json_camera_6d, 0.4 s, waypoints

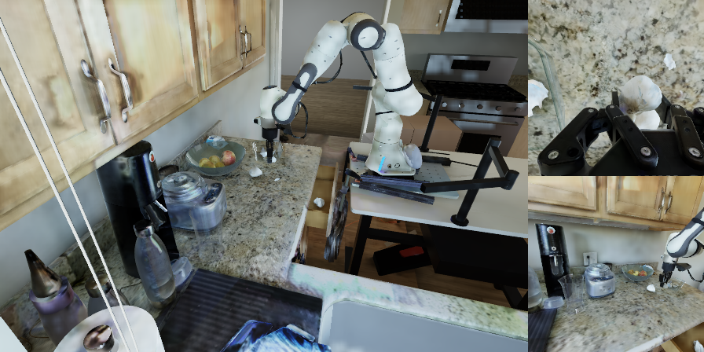R 28 -84 1439, 1 86 50, -1 50 -86, 48. Camera 751, 0 -86 -52
{"arm": {"position": [0.028, -0.084, 1.439], "rotation": [1.000, -0.005, -0.011, -0.007, 0.504, -0.864], "gripper": 0.048}}

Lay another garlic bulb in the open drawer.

{"arm": {"position": [0.200, -0.105, 1.429], "rotation": [0.989, -0.012, -0.146, -0.134, 0.330, -0.934], "gripper": 0.007}}
